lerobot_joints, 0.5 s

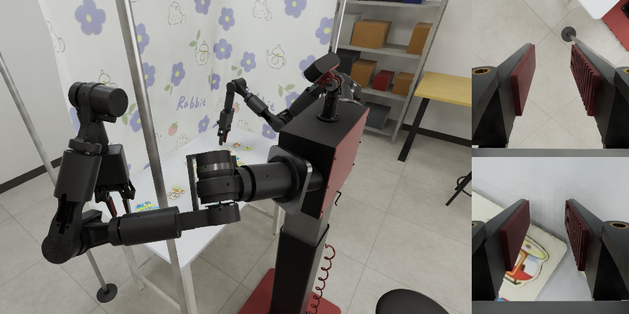R joints -54 85 121 -82 4 107 -9, 622 -332 42, 18 2 -98, 10 -100 0, 31. L joints 35 32 -99 -112 -108 142 -30, 303 529 341, 3 -2 -100, -71 -71 -1, 31. Camera -304 806 931, 49 -67 -56, -81 -59 0
{"right_j1.pos": -54.4, "right_j2.pos": 85.2, "right_j3.pos": 121.5, "right_j4.pos": -82.3, "right_j5.pos": 4.4, "right_j6.pos": 106.7, "right_j7.pos": -8.9, "right_grip.pos": 36, "left_j1.pos": 34.7, "left_j2.pos": 32.0, "left_j3.pos": -98.9, "left_j4.pos": -112.1, "left_j5.pos": -107.6, "left_j6.pos": 141.9, "left_j7.pos": -29.9, "left_grip.pos": 37}

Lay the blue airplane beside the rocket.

{"right_j1.pos": -36.2, "right_j2.pos": 91.8, "right_j3.pos": 104.0, "right_j4.pos": -55.4, "right_j5.pos": 4.4, "right_j6.pos": 88.9, "right_j7.pos": -2.2, "right_grip.pos": 37, "left_j1.pos": 34.7, "left_j2.pos": 32.0, "left_j3.pos": -98.9, "left_j4.pos": -112.1, "left_j5.pos": -107.6, "left_j6.pos": 141.9, "left_j7.pos": -29.9, "left_grip.pos": 38}
